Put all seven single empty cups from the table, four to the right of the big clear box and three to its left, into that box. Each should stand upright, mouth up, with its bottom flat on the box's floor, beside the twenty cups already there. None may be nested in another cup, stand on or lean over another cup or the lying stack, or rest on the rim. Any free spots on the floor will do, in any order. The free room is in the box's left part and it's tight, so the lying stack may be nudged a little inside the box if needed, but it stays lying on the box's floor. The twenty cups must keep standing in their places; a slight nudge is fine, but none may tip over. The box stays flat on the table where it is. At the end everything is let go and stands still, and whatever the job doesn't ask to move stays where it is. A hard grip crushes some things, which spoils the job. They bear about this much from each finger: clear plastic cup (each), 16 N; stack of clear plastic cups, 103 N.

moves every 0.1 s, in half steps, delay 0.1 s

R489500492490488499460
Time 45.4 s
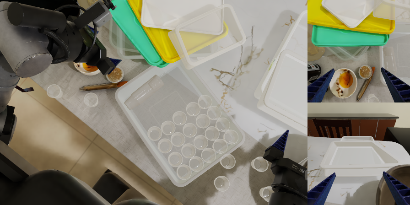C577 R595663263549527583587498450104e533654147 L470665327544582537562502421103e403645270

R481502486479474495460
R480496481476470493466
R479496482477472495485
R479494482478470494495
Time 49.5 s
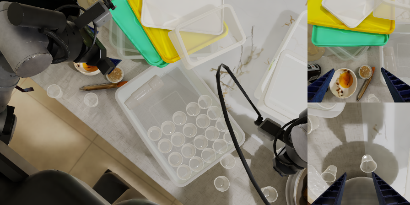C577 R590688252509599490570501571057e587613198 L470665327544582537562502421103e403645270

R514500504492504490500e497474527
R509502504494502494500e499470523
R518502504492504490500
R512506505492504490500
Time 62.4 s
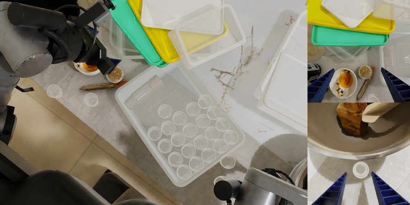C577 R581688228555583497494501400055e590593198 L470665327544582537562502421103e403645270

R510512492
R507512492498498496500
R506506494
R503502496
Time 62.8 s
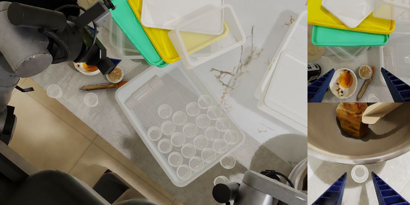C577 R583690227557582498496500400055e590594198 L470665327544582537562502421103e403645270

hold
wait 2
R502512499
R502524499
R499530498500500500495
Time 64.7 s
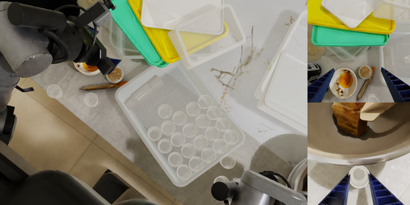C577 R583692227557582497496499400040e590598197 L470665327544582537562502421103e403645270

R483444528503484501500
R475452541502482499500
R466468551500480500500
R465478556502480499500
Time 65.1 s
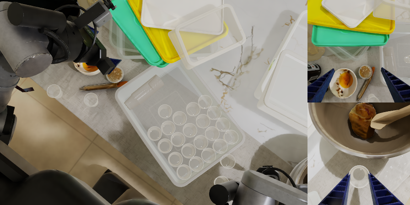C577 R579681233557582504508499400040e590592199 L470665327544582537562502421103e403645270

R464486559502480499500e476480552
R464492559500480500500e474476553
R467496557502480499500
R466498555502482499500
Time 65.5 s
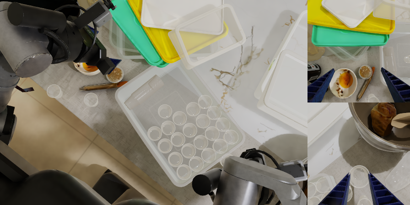C577 R571679245556582513523500403040e585589210 L470665327544582537562502421103e403645270

R463498557500482500500
R462498560500482500500
R464498559502480499500
R463498557502480499500e470488537
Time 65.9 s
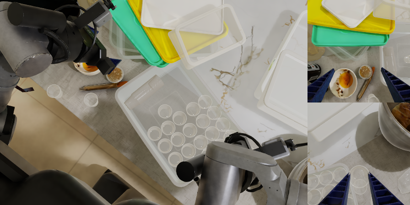C577 R563679256554582520536499407040e580590218 L470665327544582537562502421103e403645270

R463496557503482501500e469488535
R466496558500482500500
R465498556500482500500
R462498560502482499500
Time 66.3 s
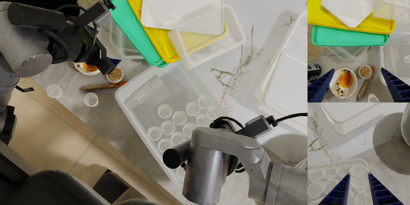C577 R555679268550582528549499413040e574589224 L470665327544582537562502421103e403645270

R462498560502482499500
R462496560503482501500
R464496559503482501500
R464498559500480500500
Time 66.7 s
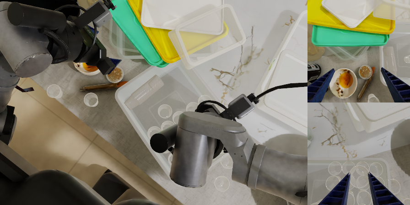C577 R547679279546582535561500421040e568589230 L470665327544582537562502421103e403645270

R462498560500480500500e476516518
R464496559502482499500e476520515
R462500555503484501500
R462502555501484502500
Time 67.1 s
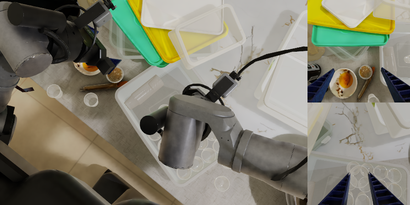C577 R539679291540582541572499431040e563592233 L470665327544582537562502421103e403645270

R480500534500490500500
R484502529502492499500
R480506534500490500500
R479506532500490500500
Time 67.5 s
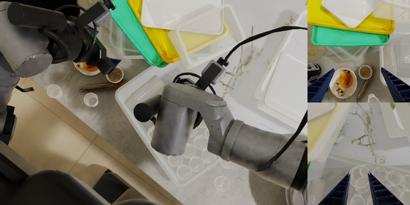C577 R534680299536582544578500437040e558593236 L470665327544582537562502421103e403645270

R489502522502494499500
R491506516502494499500
R494510515500494500500
R494512510
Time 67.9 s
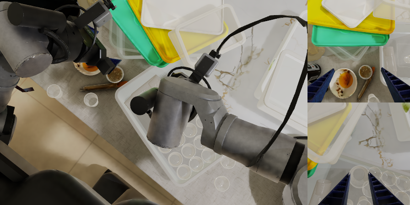C577 R531681304534582547581500442040e556595237 L470665327544582537562502421103e403645270

R496512509500496500500e497518499
R496512509e499518498
R495510507500498500500
R493508508500496500500
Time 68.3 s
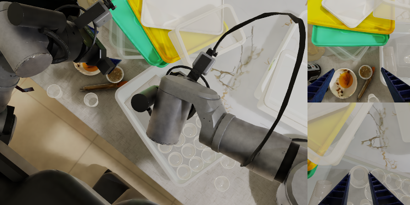C577 R530684305532582547583500444040e555597238 L470665327544582537562502421103e403645270

R497506506
R501504502
hold
hold
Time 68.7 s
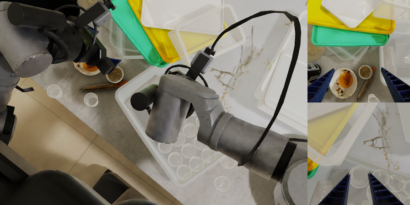C577 R529685306532582547583500445040e554598238 L470665327544582537562502421103e403645270

hold
R501518502
R502536504
R503550501
R503556501
R504540498
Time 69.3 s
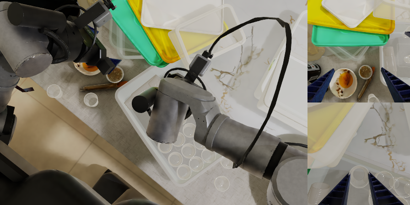C577 R529692307531582548584500445040e553602238 L470665327544582537562502421103e403645270

R504520498e500522496
R501504502502502499508e503514496
R499502498501502502508
R500498500501500502506
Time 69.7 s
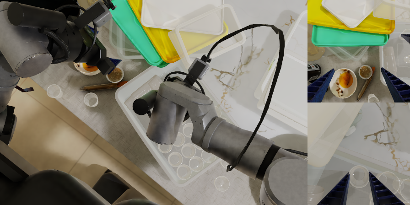C577 R529697307532582548583499445044e552606237 L470665327544582537562502421103e403645270

hold
R498476501
R498452501
R505444484500488500500
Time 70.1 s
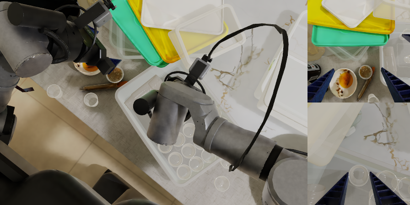C577 R530694306532582548583500445047e554605237 L470665327544582537562502421103e403645270

R508450466500474500500
R514468447500470500500
R511482437500470500500e570488452
R511494430499470498500e567496447
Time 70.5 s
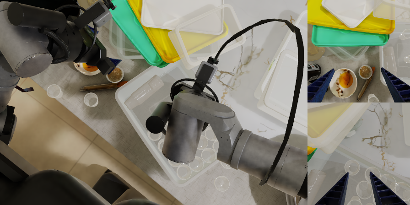C577 R532685299523582553591500459047e565597231 L470665327544582537562502421103e403645270

R511498430498472501500
R513500429498470501500
R516502430500470500500
R513504429498472501509
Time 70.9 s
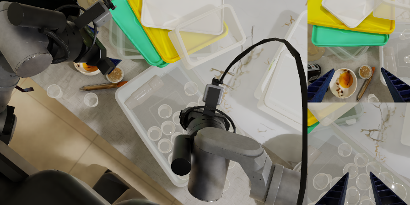C577 R535684285512581557598500480047e578595219 L470665327544582537562502421103e403645270

R515504428498472501509
R516502430498472501505e547494419
R515502428498472501500e543496412
R511500430498472501500
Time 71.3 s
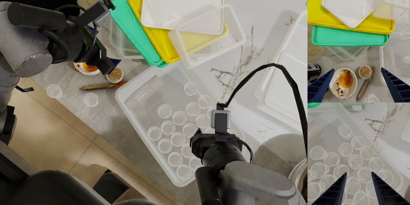C577 R539684271500582558600499502055e588592204 L470665327544582537562502421103e403645270

R515502428498472501500
R516502430500472500500e523486405
R518502429498474501500e517488402
R514502430499474503500
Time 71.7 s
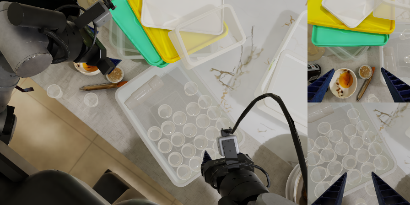C577 R542684257487582556597499523055e593589186 L470665327544582537562502421103e403645270

R516502434500474500500
R509504458498486501500
R507504467498488501500e497500454
R509506463500482500500e495502446
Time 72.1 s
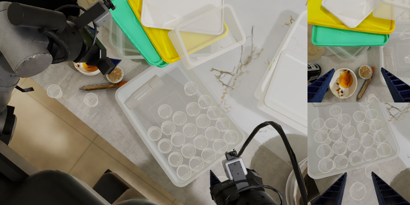C577 R544685246478582553592500539055e594584172 L470665327544582537562502421103e403645270

R515508464500488500500
R511504478500492500500
R505510481498494501500
R506512485500494500500
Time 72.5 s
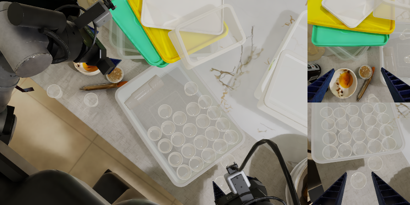C577 R546686240473582551588500548055e593584165 L470665327544582537562502421103e403645270

R507512487500496500500e497514479
R507512487500496500500e496516477
R506510490500496500500
R504510491
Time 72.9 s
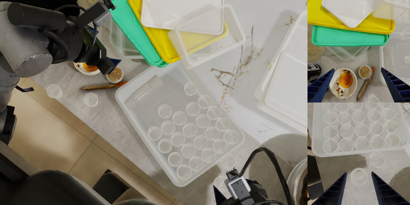C577 R547689237470582549586500552055e593585162 L470665327544582537562502421103e403645270

R506510490500496500500
R504508491
R505502497e499508489
Re499508489
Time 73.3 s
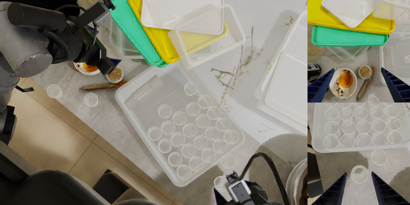C577 R547690236469582549584500554055e593586161 L470665327544582537562502421103e403645270

hold
hold
hold
R502512499
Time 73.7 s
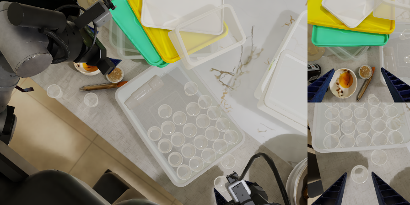C577 R547690236469582549584500554055e593587160 L470665327544582537562502421103e403645270

R500524500
R498528501500500500495
R498528501500500500495
R498522501500500500494
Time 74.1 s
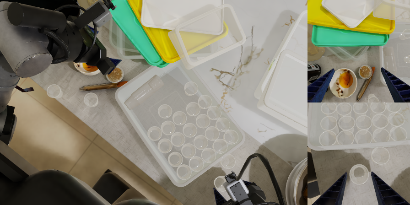C577 R548695236470582549584499554053e593590161 L470665327544582537562502421103e403645270

R498516501
R498508501501500502490
R498502501501500502490
R500500500500500500492
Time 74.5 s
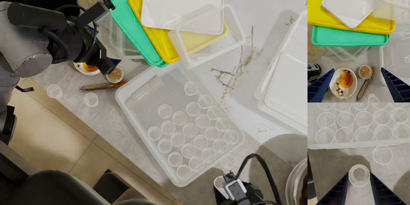C577 R547698236469582549584499554043e593592162 L470665327544582537562502421103e403645270

hold
hold
hold
R499478498
R499456498
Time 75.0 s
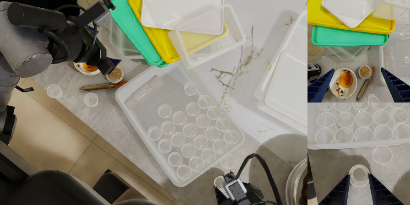C577 R547697236470582549585500553040e593591161 L470665327544582537562502421103e403645270

R498440505500504500500
R497434506500510500500
R489436522503514501500e496484484
R483442535503516501500e500500500
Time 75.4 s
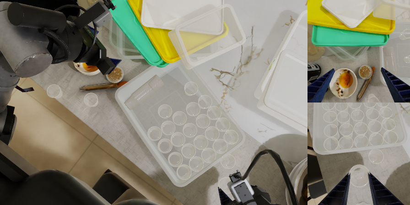C577 R548685236473582550588500548040e592585159 L470665327544582537562502421103e403645270

R477464549501518502500
R471480559502516499500
R469490563502516499500
R468494566503516501500
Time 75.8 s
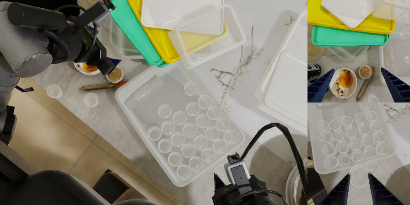C577 R544680246480583553594500535040e594590166 L470665327544582537562502421103e403645270

R472496566503516501500
R475496566502516499500
R475496566502518499500
R475494566502518499500
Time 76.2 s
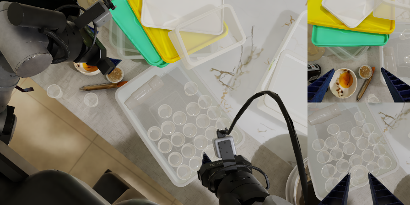C577 R538680259487582555597500522040e593600183 L470665327544582537562502421103e403645270

R474496565502518499500
R475496566503518501500e471544571
R475496566503518501500e466542567
R476498564500518500500
